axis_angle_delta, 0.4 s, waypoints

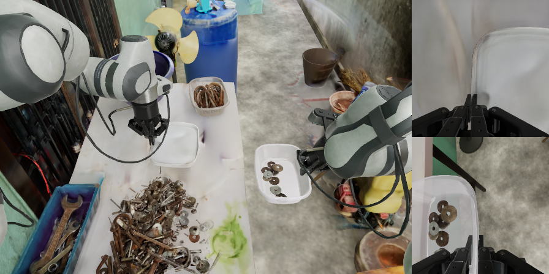R 488 -246 70, 28 24 -93, -7 -96 -27, 10. L 650 213 68, 0 0 -100, -6 -100 0, 4. Camera -104 45 753, 74 -1 -67, -3 -100 -3

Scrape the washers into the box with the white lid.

right position: 5.3 7.8 1.6; rotation: 0.94 0.33 -0.11 0.7; gripper: 0.0
left position: 6.7 6.4 -1.1; rotation: -0.99 0.12 -0.08 3.5; gripper: 0.0
